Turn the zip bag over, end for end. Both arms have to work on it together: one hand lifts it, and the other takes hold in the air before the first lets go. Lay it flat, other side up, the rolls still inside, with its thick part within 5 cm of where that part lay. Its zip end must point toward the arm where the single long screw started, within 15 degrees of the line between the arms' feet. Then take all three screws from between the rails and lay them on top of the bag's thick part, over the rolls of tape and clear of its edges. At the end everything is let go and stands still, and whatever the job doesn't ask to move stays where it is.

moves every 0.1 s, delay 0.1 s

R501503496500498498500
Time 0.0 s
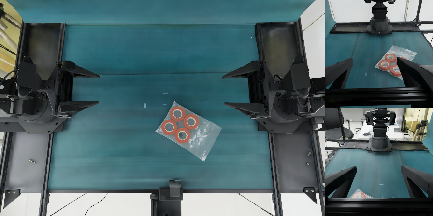C579 R540625287400508498498496600068 L456629289599511503503499400068

R501507493500497496500
R502514484502494491500
R503520477502491486500
R506526470504488481500
R507526467506488479500
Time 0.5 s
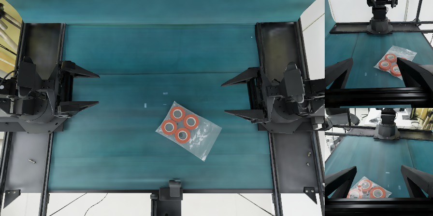C579 R541633281403522491489494599068 L456629289599511503503499400068

R507527467509488478500
R506527467511488477500
R506528468516489478500
R506528469519490478500
R505528471524491480500
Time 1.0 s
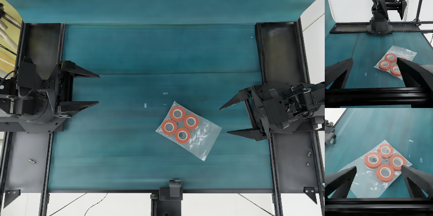C579 R546649267420558481469487594068 L456629289599511503503499400068

R505528472527491482500
R504529473531492486500
R503529474533493488500
R502530477537493493500
R501531479540494497500
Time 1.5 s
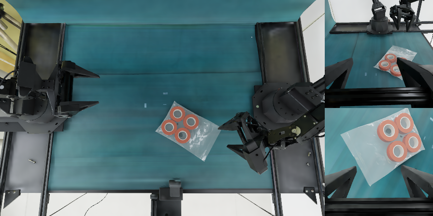C579 R550666256441581506451459577068 L456629289599511503503499400068

R500530482540493503500
R499529484539493507500
R498522488531493509500
R497517491524494509500
R497509495513497507500
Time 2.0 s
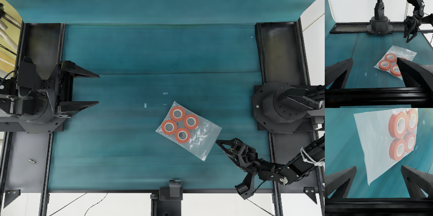C579 R551682250437565542447424537068 L456629289599511503503499400068

R497503497505499505500
R497497497501500503500
R497495497
R497494497
R498494497
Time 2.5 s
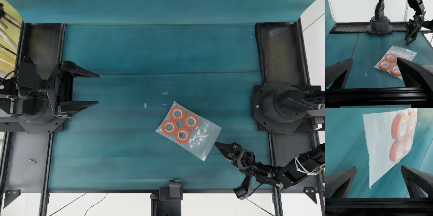C579 R551685250434559547448420529068 L456629289599511503503499400068

R498493498
R499495498
R498495498
R499496498
R499497499
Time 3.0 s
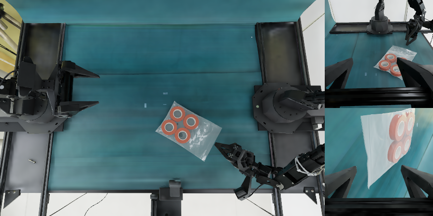C579 R551684249433558547449419529068 L456629289599511503503499400068

hold
hold
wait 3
R500503501
R499505501
R498509501
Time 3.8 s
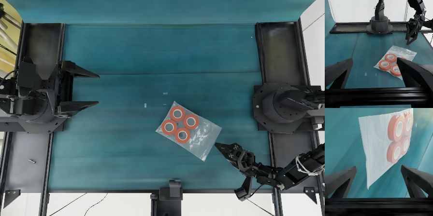C579 R550683249433558546450419530068 L456629289599511503503499400068

R498514503
R498514504
R498513505
R499510506
R500507506
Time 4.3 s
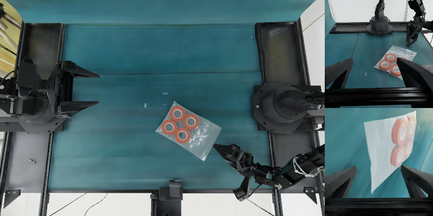C579 R550686248432558545450419530068 L456629289599511503503499400068

R500506506
R500506506
R500506506
R501505506
R501503505
R501503504
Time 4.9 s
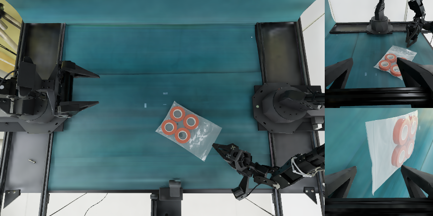C579 R549687249432558545450419530068 L456629289599511503503499400068

R501502503
R501502503
R501501502
R501501502
R500501502
R501501502
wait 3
R500500501
R500499500
R498498501
R496498503
R490497504
R485497505
R482497505
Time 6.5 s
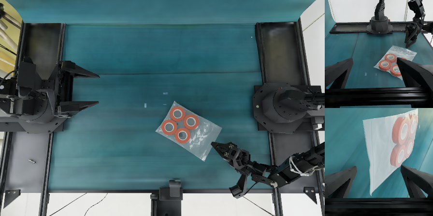C579 R548688251433558547450419529067 L456629289599511503503499400068

R481497504
R481498504
R480498503
R483498500
R486498499
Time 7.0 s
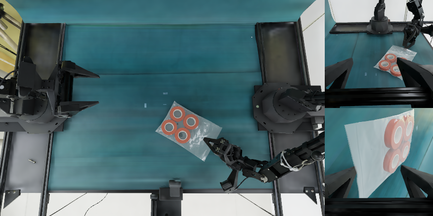C579 R541688255433558547449419528067 L456629289599511503503499400068

R490498497
R493497495
R495498495
R496498494
R496498494
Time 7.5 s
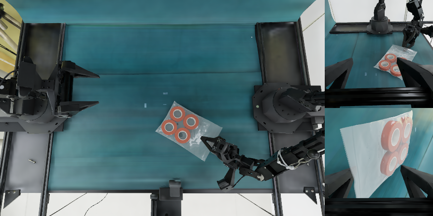C579 R539688255433558547449418528067 L456629289599511503503499400068

R496498494
R496498494
R496498494
R496498494
R496498494
R496498494
R496498494
R496498494
R496497494497500501460 L501500501498499501500
R496497494497500501460 L503499503495498503500
R495494494498499501460 L506499506490497507500
R496493494498499501466 L510495509486495509500
R497493495498499501479 L513494512481492511500
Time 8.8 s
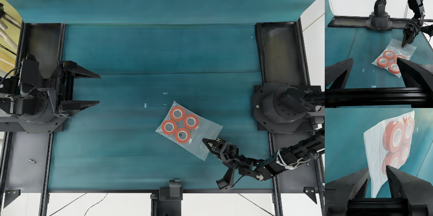C579 R539688255434559547448419529013 L456630289598517503505492400068

R497492496 L514492515478490513500
R497491495 L515492516476489514500
R497490495497500501500 L515492516476489514500
R497490495 L516492515476489514500
R496491495497500502499 L516491515476489514500
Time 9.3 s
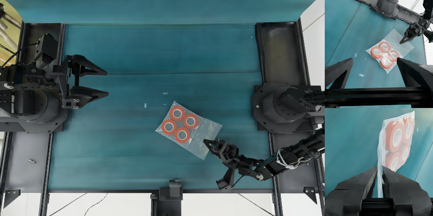C579 R539688255435560547447420529002 L463629294591540506523462411068

R496490495497499501499 L515491514476489514500
R496488496497499499499 L516489513475488514500
R495484497497498496499 L516489513475488514500
R493481498497498494499 L516489512476489514500
R492477500495497490499 L516490512476489514495
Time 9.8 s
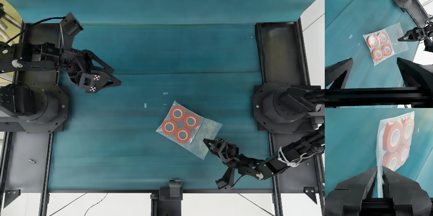C579 R538686256438563546443423528002 L470627298578562500548440436068

R490473501494497488499 L516489512477490514495
R487466501493496486499 L516489511477490514500
R485462502492495484499 L516487510477491514500
R483458502490494484499 L516487509477492514500
R481455501489494484499 L516487509478492514500
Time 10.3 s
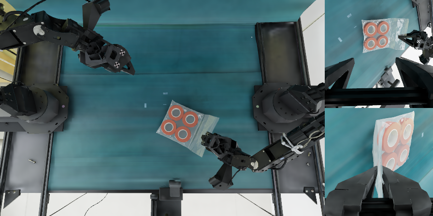C579 R535676259453579539423442526002 L477626302562577484571437468064

R480454501488493484499 L516487508478493514500
R479453501488492483499 L516486507479494514500
R479454500488492483499 L515486506480496514500
R478454500488492483499 L515485505480497514500
R478457501489492482499 L515484504481499514500
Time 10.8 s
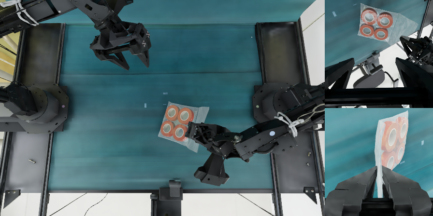C579 R528660262477594524406471521002 L485624304543582462587451493064

R477459502489491481499 L515484503482500514500
R477459502489491482499 L515484502485502513495
R477459503489490482499 L515483502486503512495
R480463504491491485499 L512483502489504510500
R483467504492492487499 L509484501491505508500
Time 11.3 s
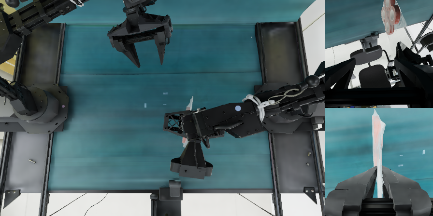C579 R519645265506599510401505509002 L494622305523578441596473502060

R487472503493493490499 L505484501494504505500
R490475503493493492499 L502485499496503503500
R493480501495495495499 L499486499
R495483499496496498499 L496486499
R497486497497497500499 L495487499
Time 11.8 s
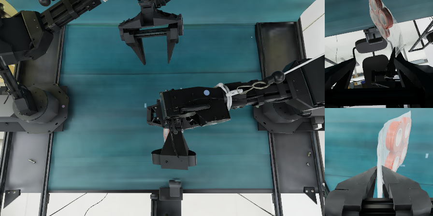C579 R515638268522597505403522501002 L497621306513574435598482499060

R499488496498497502499 L495487499
R499489497498498503499 L495487499
R499490497498498503499 L496488499
R499490497498498503499 L497488499
R499490496498498503499 L497490499
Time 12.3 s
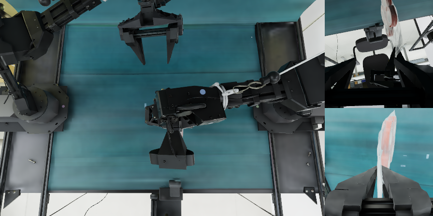C579 R514637268524597504403524500002 L497620305513574434598482499060

R500492497498499503499 L498493500
R501494498 L499497500
R501495499
R501494499
R501495500
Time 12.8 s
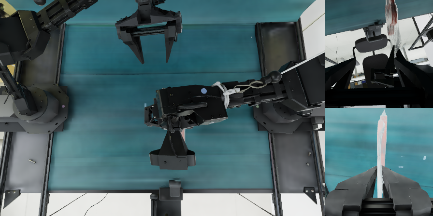C579 R514636267522597503403522499002 L496618305514574434598480499060

R501497500
hold
hold
hold
hold
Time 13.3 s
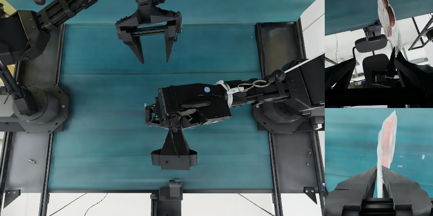C579 R514635267521598502402521499002 L497618305514574435598480499060

hold
hold
hold
L507500500
R501501500 L515499501
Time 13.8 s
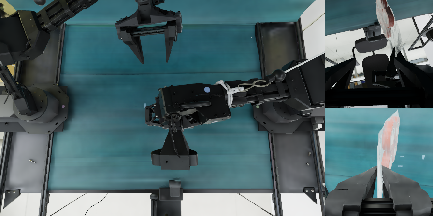C579 R514635267521598502402521499002 L497617305515574435598480499060

L528502494
L538508484
L538513465
L534516450499503500500
L523520444
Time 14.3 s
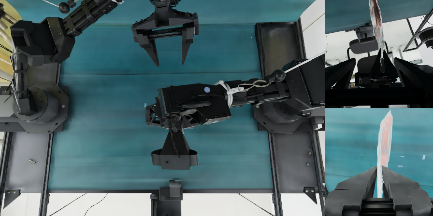C579 R514635267521598502402521499002 L508617301516574435598480501060

L515525445
L507525454501501500487
L504520462501502498487
L503519470501502498484
L503519475501501499490
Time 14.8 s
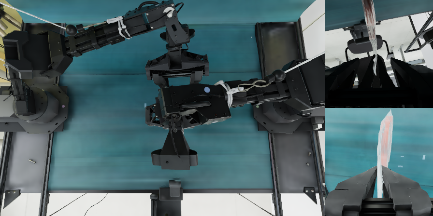C579 R514635267521598503402521499002 L513628282515574434598481501046

L502513481501501499494
L501508485
L500502490501502498462
L500499492500502498462
L499497493500502498476
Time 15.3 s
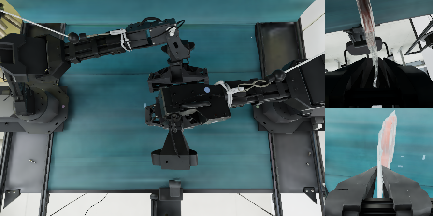C579 R514635267521598502402521498002 L514634277515575435598482502015

L499497493500503499500
L498497493
L498497493
L499498494
L498498494
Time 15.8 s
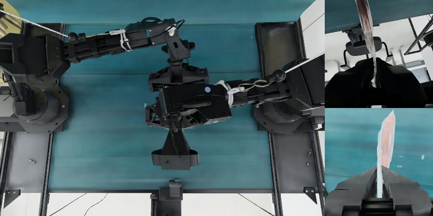C579 R514635267520598502402520498002 L515634277516575435598481501002

L499498495
R500501499501500499540 L499499495
R500501498501500499540 L498499494
R499501498501500499540 L500499495
R498502498500500500529 L502498499
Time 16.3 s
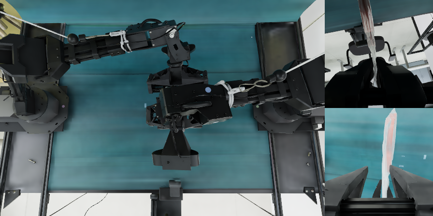C579 R515634267522598503402522498039 L514634275513575435598482499002

R496499496500500500516 L502499502
R495498495500500501506 L502500503
R494493490 L502500503
R492491487 L501500502
R494489484500499501500 L506502502500499498499
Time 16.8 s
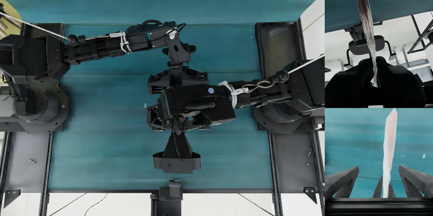C579 R515631265521598503402521499061 L514633274514574435598481498002

R497488483500500503500 L510504502
R507487484500500510500 L520511501500500495499
R516487485500500515500 L528518500500500494499
R534491489501502521500 L531526500500500493499
R548499491501505524500 L531529500500500492499
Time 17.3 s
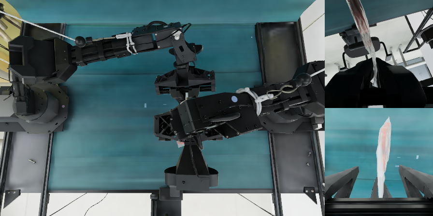C579 R519624259509600503400509500061 L521635275520573435596473499002

R556511489501511520500 L519532498499500493499
R559521486500516514500 L508532497499500493499
R561530481499522505492 L485530497499500495499
R562534479499527500492 L468521498500500494499
R563535477499529497490 L457513499500499493499
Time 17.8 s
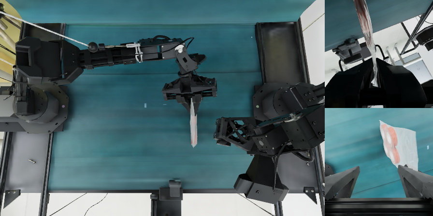C579 R546628253487599503404486526056 L524649275527570434593462498002

R564534476499528496494 L453518502500498494499
R565532476499528496492 L453524503500498494499
R566530476499529496495 L455528504500498493499
R566530477499529496493 L458533503500499492499
R566530478500528496495 L460536503499499492499
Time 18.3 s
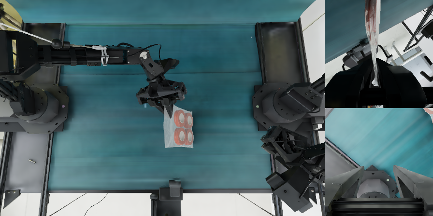C579 R577639244493600503428493569043 L506656274537566435586450498002

R567531480500528496492 L464539502499498492499
R568533482500528497495 L467542502499498492499
R567536485500528497493 L473541502499498493499
R565540488500528497495 L477539503499498494499
R557540494501525497492 L482536502499498495499
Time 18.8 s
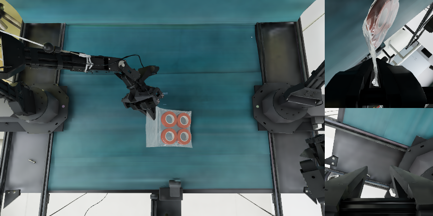C579 R607651238501600499470501595032 L493670275548559435576436497002

R550539498501522498495 L484537501498498498499
R534533500502515499500 L487533501498498500499
R523527501503510500500 L488528501
R510519500503505501500 L490521501499499503499
R503514499504502502500 L491517501499500504499
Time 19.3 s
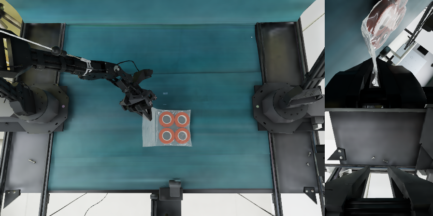C579 R625661238505600496498504600026 L490678275554555436571429499002

R499511499504500502500 L492514501499500504499
R498510499504500502500 L491513500499500504499
R498509499504499502500 L491513500499500504499
R498509499504499502500 L491513500499500504499
R498507499 L493510500499501503499
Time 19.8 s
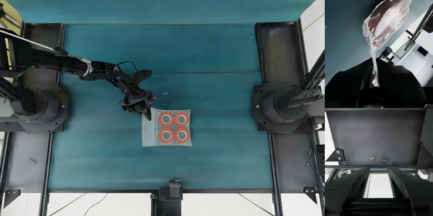C579 R626663238504600498499502600026 L489680276553556436572430499002

R499504499 L496506500
R499502500 L497503499
L498502499
hold
hold
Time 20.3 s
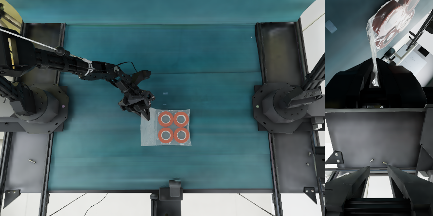C579 R625664238503600500498501600026 L488682276552556435573432499002

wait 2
R504505498499505499500 L500500499500500500540
R508511497499510499500 L500501499500500500540
R516523494499519498500 L500501499500500500536
R522531492499525497500 L501502500500500500517
R525538491498530496500 L499499502500499500506
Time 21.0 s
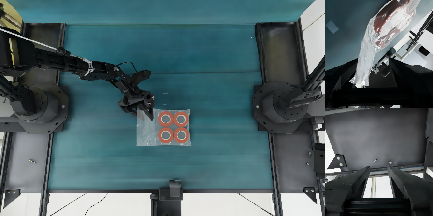C579 R628669236504600498515501599026 L488683276552556435573432499044

R524542492498532496500 L497496505
R521543494498532496500 L491491511
R517543495499531496500 L487485517501500499500
R511534497499524497500 L476478513504503499500
R506526500499517498500 L467474505506507499500
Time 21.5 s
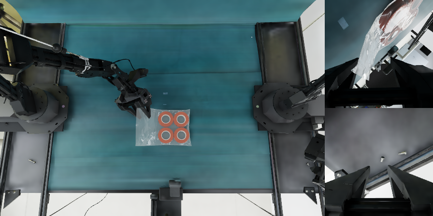C579 R637687233508599493559502580026 L484681278550557435574433498048

R503514501499509498500 L453472487511513499500
R502506502500504499500 L445472475515517500500
R500501501 L436475465518520500494
R500500502 L432478458520523500494
L429482457521524500493
